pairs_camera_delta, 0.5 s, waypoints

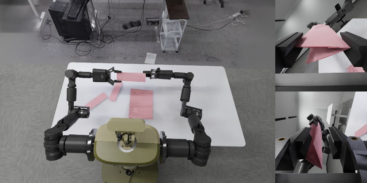R 52 -132 1220, -100 -5 0, -2 35 94, 29. L -124 -109 1191, 100 5 1, -5 95 30, 58. Camera 1379, 2 -46 -89

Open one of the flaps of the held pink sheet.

R: position x=-6 y=+16 z=+4 rotation rx=-7.6 ry=-0.3 rz=-0.1 grip=+1 | L: rotation rx=+0.0 ry=+0.2 rz=+0.1 grip=-3
